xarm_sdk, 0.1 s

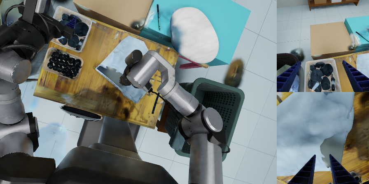R 308 47 75, -14 6 -99, -91 39 16, 35. L 446 346 256, 80 -12 -58, -16 -99 -2, 103. Camera 286 99 871, -4 -17 -98, 31 -94 15
right.set_servo_cartesian([308.2, 47.3, 75.2, 171.0, 0.1, -113.1])
right.set_gripper_position(287)
left.set_servo_cartesian([445.7, 345.7, 256.4, -177.8, -54.3, -10.9])
left.set_gripper_position(850)

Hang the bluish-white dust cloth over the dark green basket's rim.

right.set_servo_cartesian([306.1, 46.2, 69.0, 171.0, 0.1, -113.0])
right.set_gripper_position(299)
left.set_servo_cartesian([445.9, 345.5, 256.1, -177.8, -54.3, -10.9])
